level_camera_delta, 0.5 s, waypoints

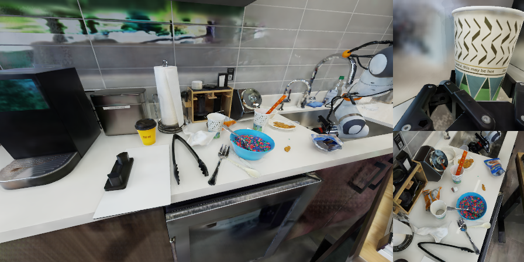R 678 485 812, -88 29 37, 38 -1 92, 68. Camera 370, 0 49 87, 100 0 0

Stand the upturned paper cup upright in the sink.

R493519502497499497501
